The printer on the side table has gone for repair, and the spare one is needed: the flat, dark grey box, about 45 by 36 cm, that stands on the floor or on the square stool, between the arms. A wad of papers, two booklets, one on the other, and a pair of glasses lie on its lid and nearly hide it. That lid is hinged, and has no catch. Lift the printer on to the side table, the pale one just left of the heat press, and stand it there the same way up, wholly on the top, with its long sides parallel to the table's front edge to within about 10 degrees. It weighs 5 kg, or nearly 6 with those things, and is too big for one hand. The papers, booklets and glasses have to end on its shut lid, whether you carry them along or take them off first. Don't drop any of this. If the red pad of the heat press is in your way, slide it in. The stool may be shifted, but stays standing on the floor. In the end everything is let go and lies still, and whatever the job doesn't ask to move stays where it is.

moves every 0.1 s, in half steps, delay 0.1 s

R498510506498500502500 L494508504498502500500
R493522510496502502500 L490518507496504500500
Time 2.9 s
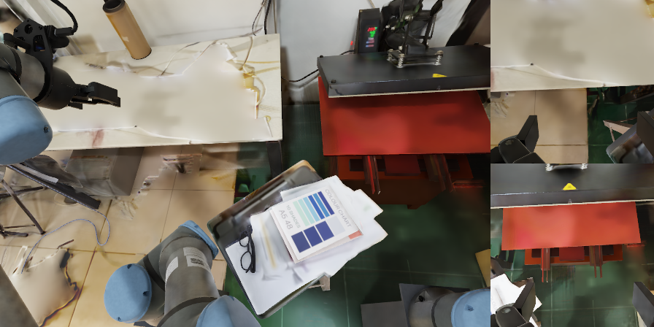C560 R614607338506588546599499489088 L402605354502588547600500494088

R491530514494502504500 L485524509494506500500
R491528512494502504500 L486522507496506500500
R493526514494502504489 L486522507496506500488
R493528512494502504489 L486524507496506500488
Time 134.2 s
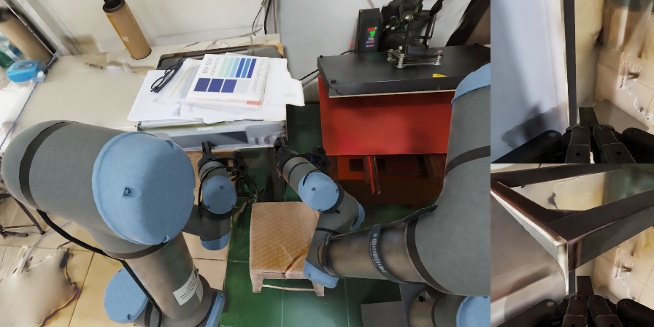C560 R493684365469559575498578438000 L438684366468559574498578437002

R496486508 L495484512
R496486508 L495484512
R496484508 L495484512
R496486508 L495484512
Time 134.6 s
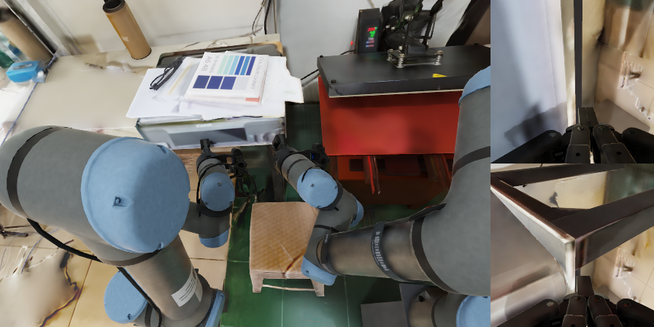C560 R493682366469559575499578438000 L438683368468559574498578438002

R495484510 L495484512
R496486508 L495486512
R496488508 L495486512
R496490508 L495488510
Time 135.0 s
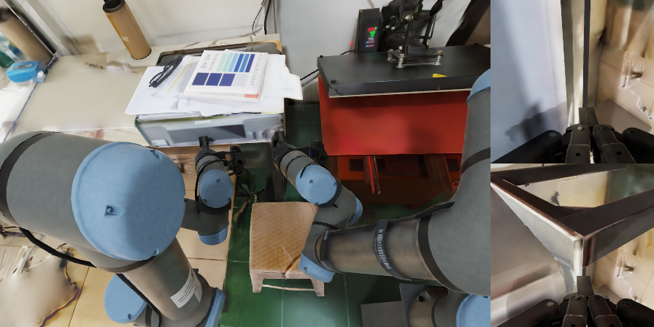C560 R492681368469559575499578438000 L437681369468559574498578438002

R496490506 L497488510
R498492504 L498490506
R498494502 L498492506
R498496500 L498494504
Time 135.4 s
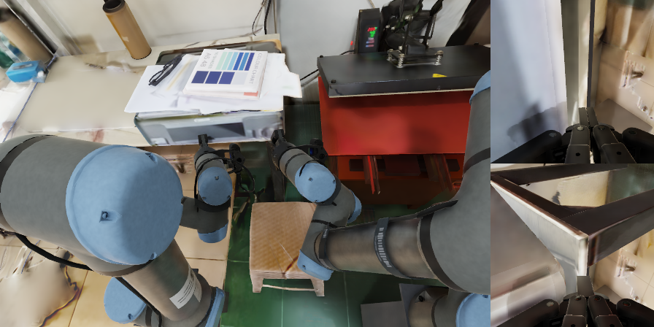C560 R492680368469559575498578438000 L437680370468559574498578437002

R498496500 L500494504
R498496500 L500494504
R498496500 L500494504
R498496500 L500494504
L500494504
L500494504
L500496504
L500496504
L500496502
L500496502
L500496502
L500496502
L500496502
R498498502 L498496504
R498498504 L498494506
R498498506 L498494508
R498498506 L498494508
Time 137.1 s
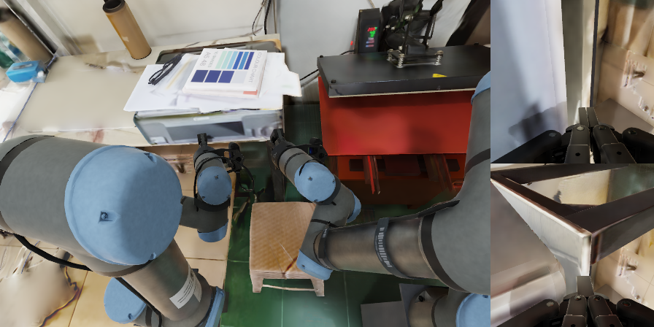C560 R491679369468558575498578438000 L436679370468558575499578438002

R498500506 L498494508
R498500508 L497494510
R497500510 L497496510
R497500510 L495496512
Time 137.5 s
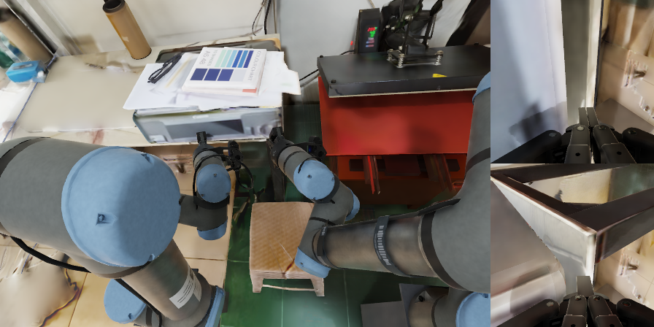C560 R491678370468558575498578438000 L436679372468558575499578438002

R498502508 L495496510
R497504510 L495498510
R497504510 L495498510
R497506510 L495498512
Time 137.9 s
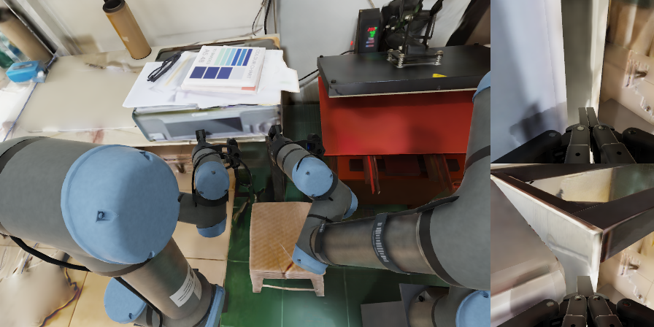C560 R490678371468558575498578438000 L435678373468558575499578438002

R497504510 L495498512
R497506510 L495500512
R497506510 L495500512
R497506510 L497500510
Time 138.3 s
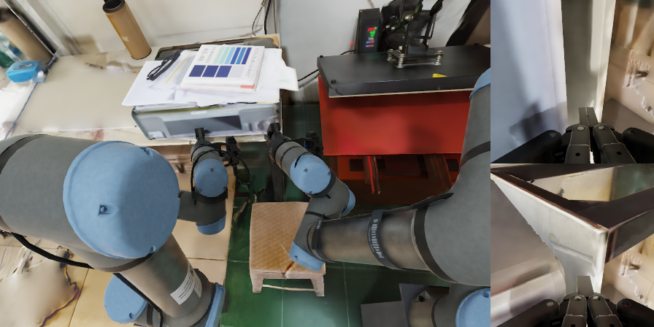C560 R489678373468558575498578438000 L434678375468558575499578438002

R499504510 L497498510
R499504510 L497498510
R497506510 L495500512
R497506510 L493500512
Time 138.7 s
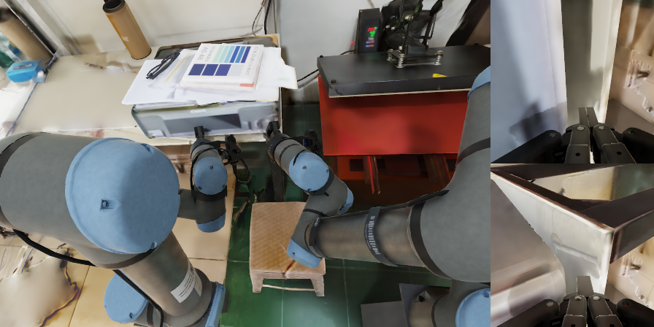C560 R489678375468558575498578438000 L434678376468558575499579438002

R497506510 L495500512
R499504510 L495498512
R499506510 L495500512
R499506510 L495500510
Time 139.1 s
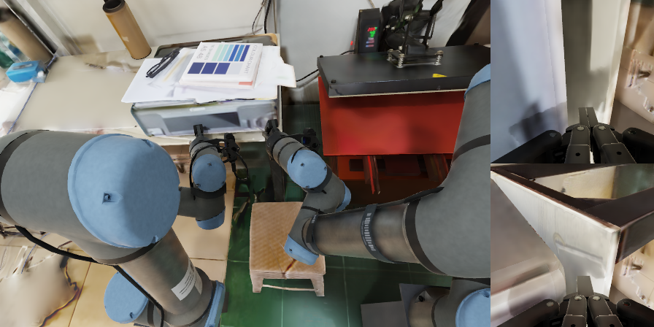C560 R488678376468558575498578438000 L433678378468558575499579438002

R499506510 L495500510
R497504512 L495498512
R497506510 L495500512
R497504510 L495498512
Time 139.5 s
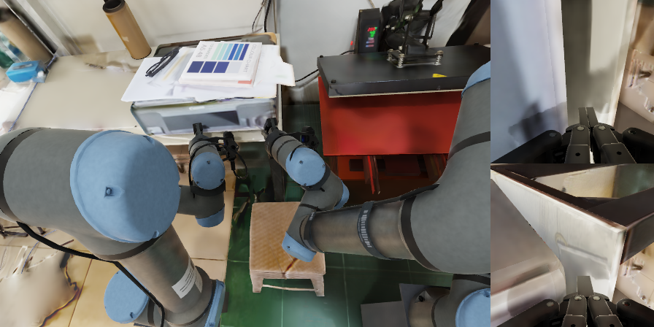C560 R487678378468558575498579438000 L432678380468558575499579438002

R499506510 L495500510
R497506510 L495500510
R499506510 L495500510
R499506510 L495500510
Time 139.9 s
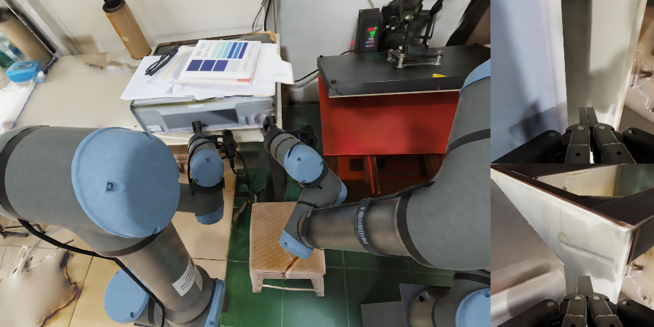C560 R486678379468558575498578438000 L432678381468558575499578438002

R499504510 L495498512
R497506510 L493500512
R497506510 L493500512
R497506510 L495500512
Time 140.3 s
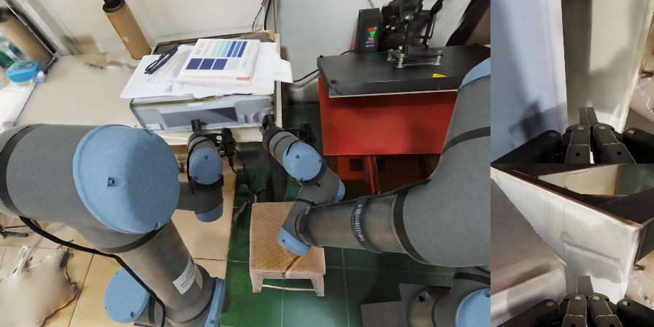C560 R485678381468558575498578438000 L431678383468558575499579438002

R499506512 L495498510
R499506510 L495498510
R499506510 L495500510
R499506510 L495500512
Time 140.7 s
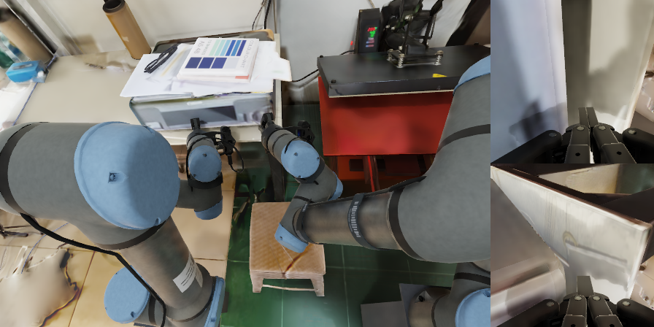C560 R485678383468558575498578438000 L430678384468558575499579438002

R499506512 L495500512
R497506510 L493500512
R497504510 L493500512
R497506510 L493500512
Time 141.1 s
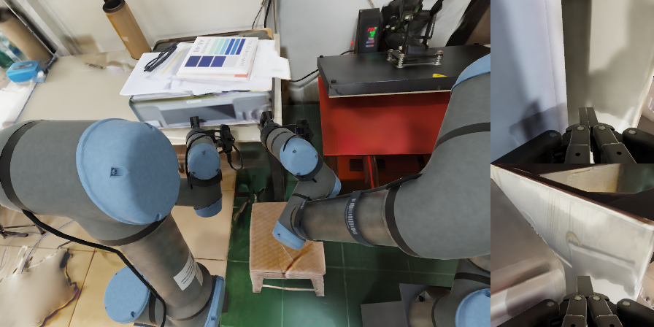C560 R484678384468558575498578438000 L429678386468558575499579438002

R499504510 L495500512
R499506510 L495500510
R502506508 L498500506
R500506508 L496500506
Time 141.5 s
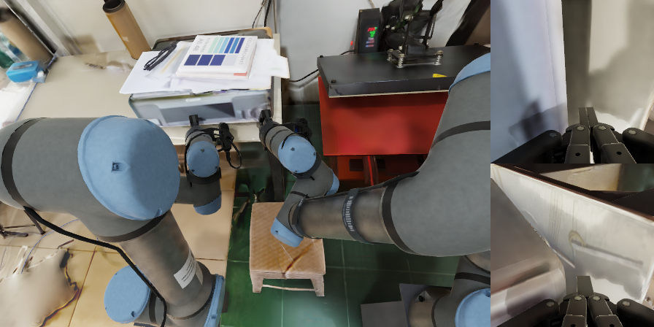C560 R483678386468558575498578438000 L429678388468558575499579438002

R500504506 L498498508
R500504506 L496500508
R500506506 L498500508
R500506506 L496500506
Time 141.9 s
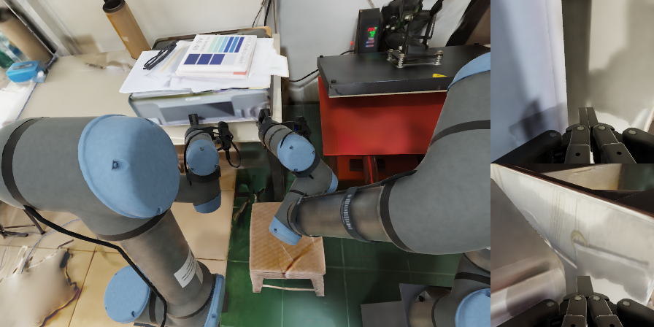C560 R483678387468558575498578438000 L428678388468558575499579438002

R500504508 L496498508
R502506506 L498500506
R502506506 L498500506
R502506506 L498500506
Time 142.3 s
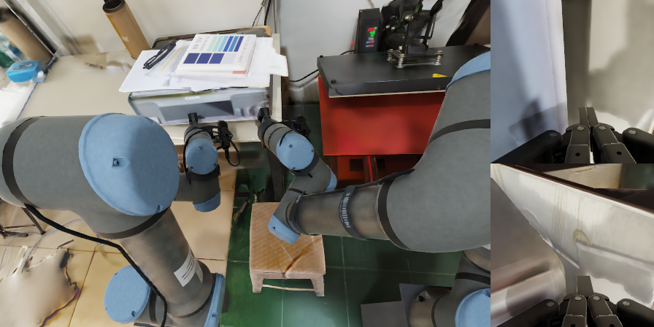C560 R482678387468558575498578438000 L428678389468558575499579438002

R500506506 L498498508
R500506506 L498500506
R502506504 L498500506
R502506506 L498500506
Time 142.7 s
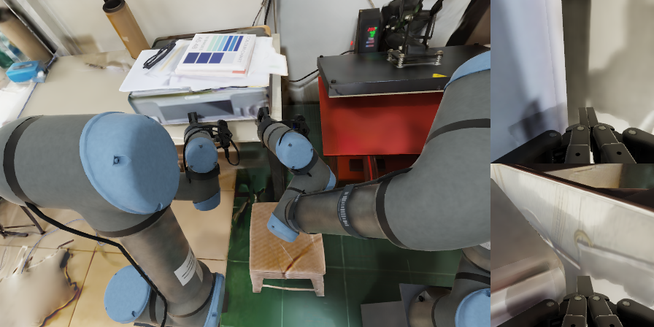C560 R482678388468558575498578438000 L428678390468558575499578438002

R502504506 L498498506
R500506506 L496500506
R500504504 L498498504
R502506504 L498498504
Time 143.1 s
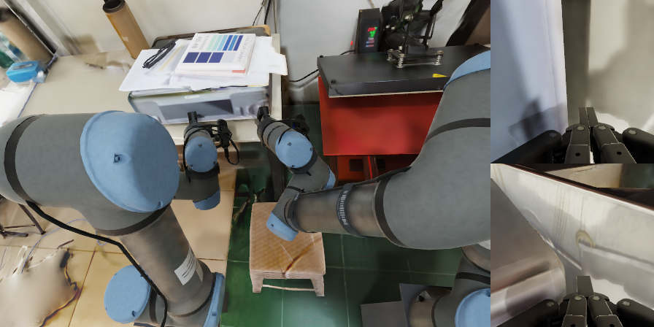C560 R482678389468558575498578438000 L427678391468558575499579438002

R504504502
R504504502
R502504502
R502504502
R502504502
R504506500
R504506500
R504506500
R504506500
R502506500
R502506500
R504506500
R504506500 L500500502
R502508500 L500502500
R502510500 L498504500500502500498
R502512498
R502510498 L498502498498500500498
